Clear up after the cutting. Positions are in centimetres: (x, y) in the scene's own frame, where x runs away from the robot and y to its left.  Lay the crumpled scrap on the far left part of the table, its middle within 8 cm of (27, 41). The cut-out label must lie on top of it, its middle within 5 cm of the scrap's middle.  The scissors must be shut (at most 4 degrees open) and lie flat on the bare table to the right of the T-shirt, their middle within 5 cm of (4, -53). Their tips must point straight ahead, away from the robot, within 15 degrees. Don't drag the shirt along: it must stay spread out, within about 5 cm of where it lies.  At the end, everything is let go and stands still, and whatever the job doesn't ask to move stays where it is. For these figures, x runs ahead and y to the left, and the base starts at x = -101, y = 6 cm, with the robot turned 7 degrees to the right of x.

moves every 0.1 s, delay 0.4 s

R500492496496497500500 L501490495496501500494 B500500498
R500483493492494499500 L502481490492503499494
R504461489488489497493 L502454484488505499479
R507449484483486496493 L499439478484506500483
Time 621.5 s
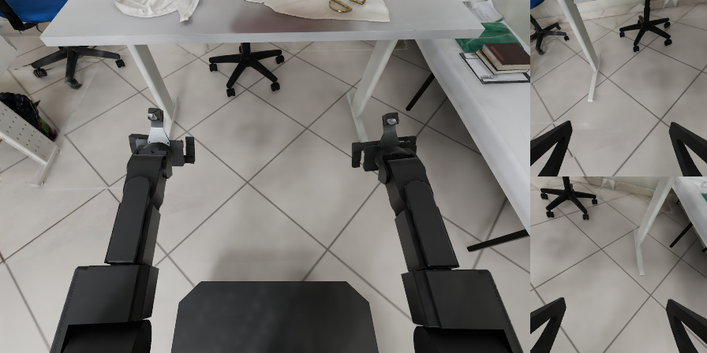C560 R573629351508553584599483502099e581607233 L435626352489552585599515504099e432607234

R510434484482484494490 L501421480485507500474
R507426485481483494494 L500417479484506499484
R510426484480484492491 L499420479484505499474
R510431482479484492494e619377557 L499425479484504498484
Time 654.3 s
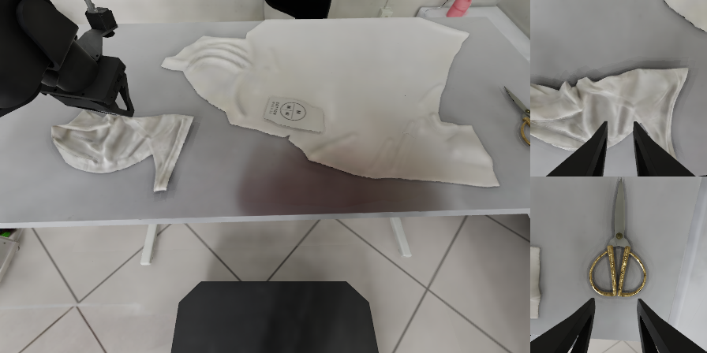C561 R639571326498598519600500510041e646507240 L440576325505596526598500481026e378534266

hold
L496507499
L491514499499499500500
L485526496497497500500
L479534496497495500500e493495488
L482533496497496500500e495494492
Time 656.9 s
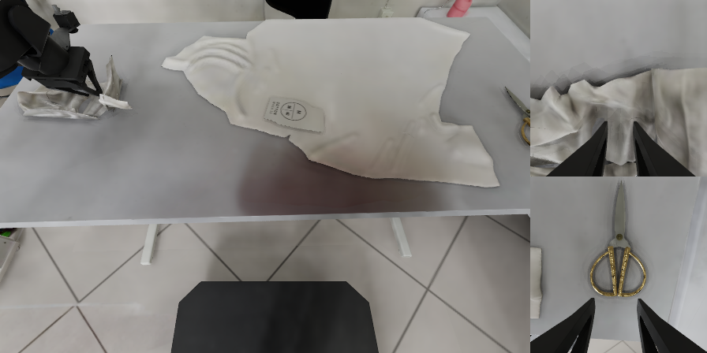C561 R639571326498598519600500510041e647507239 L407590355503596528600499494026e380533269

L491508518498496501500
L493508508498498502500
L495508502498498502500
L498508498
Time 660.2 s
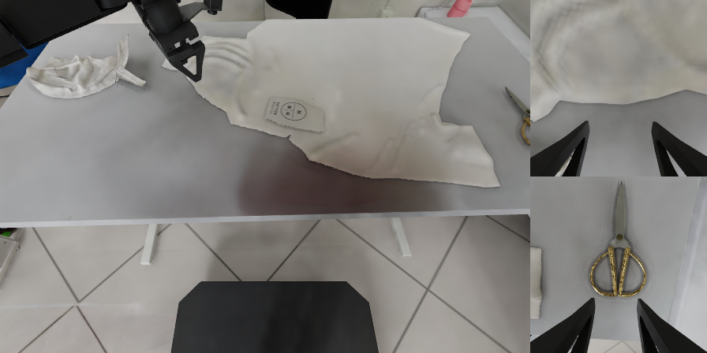C561 R639571326498598519600500510041e647507239 L465580357512599507552500414065e406523298

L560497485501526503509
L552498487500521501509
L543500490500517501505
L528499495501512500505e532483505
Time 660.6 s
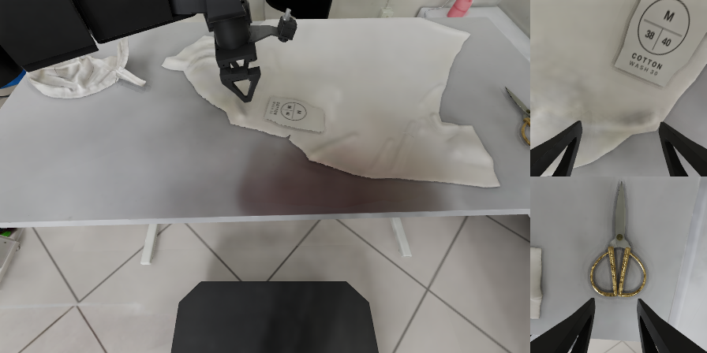C561 R639571326498598519600500510041e647507239 L494583348511599500510499400080e423522307

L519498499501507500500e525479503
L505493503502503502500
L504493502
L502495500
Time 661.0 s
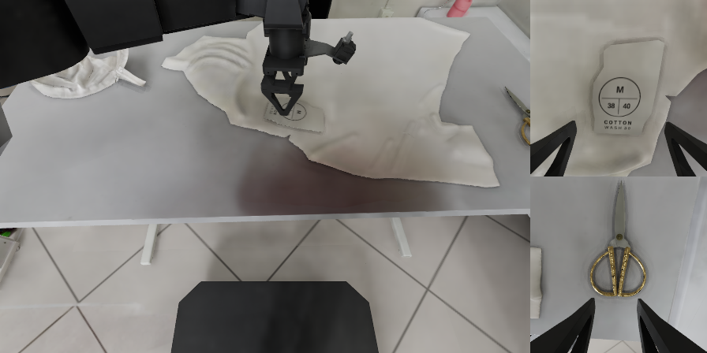C561 R639571326498598519600500510041e647507239 L514584342509599496480498402090e441518313

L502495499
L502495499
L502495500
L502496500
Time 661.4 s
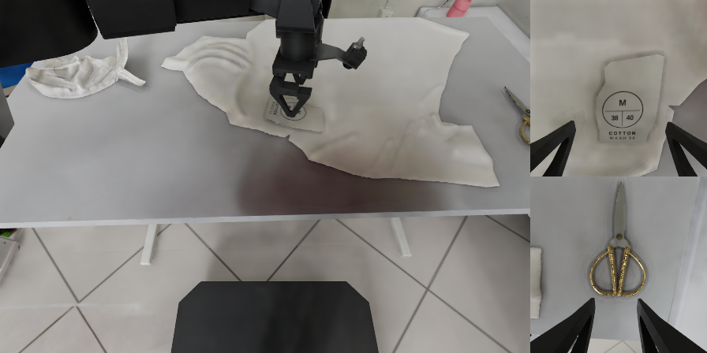C561 R639571326498598519600500510041e647507239 L516584342507600498475499403092e446514313

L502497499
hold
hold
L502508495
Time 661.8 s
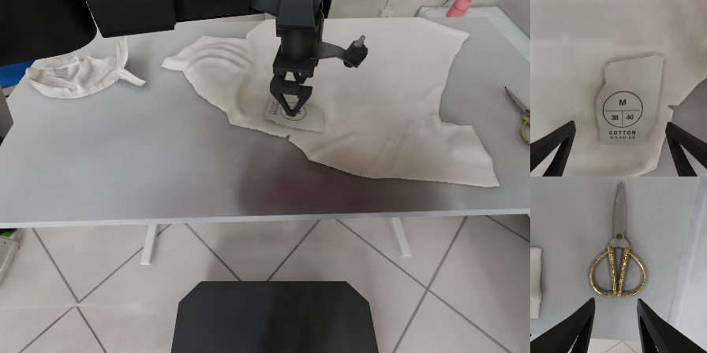C561 R639571326498598519600500510041e647507239 L516584342507600497475499403092e446514313

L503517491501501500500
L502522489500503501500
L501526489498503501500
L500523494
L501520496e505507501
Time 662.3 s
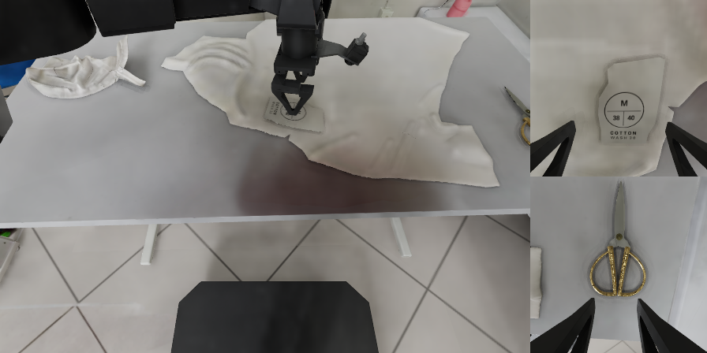C561 R639571326498598519600500510041e647507239 L517584343508600499477501403092e446514313

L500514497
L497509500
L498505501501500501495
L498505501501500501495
